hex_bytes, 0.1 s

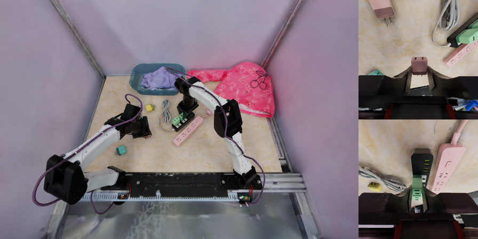R -3 789 473, -3 100 3, 67 5 -74, 27. L -206 774 348, 20 89 41, 96 -26 9, 41. Camera 856, -3 87 49, 100 3 0

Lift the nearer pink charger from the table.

800800800800800800DDD7FB803803800800800B18
